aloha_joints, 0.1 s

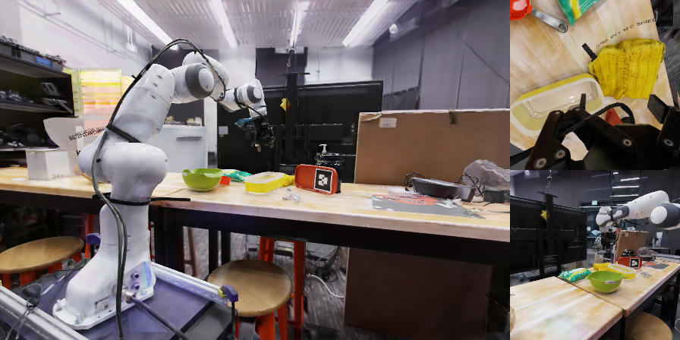R joints 2 28 -7 -70 -8 105 109, 733 -76 185, 12 -17 -98, 92 -34 17, 88. Camera -382 -568 234, 89 44 -13, 45 -89 1
[0.041, 0.482, -0.116, -1.217, -0.142, 1.838, 1.898, 1.00]

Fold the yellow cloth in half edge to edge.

[0.066, 0.497, -0.123, -1.257, -0.176, 1.859, 1.967, 0.55]
